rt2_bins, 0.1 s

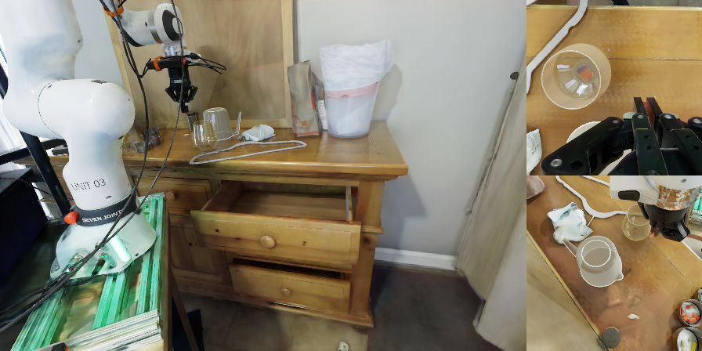R 214 475 158, -7 -12 -99, -84 54 0, 8. Camera 202 -590 352, 24 86 -45, 94 -32 -9

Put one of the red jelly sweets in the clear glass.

0 132 123 128 130 127 127 232
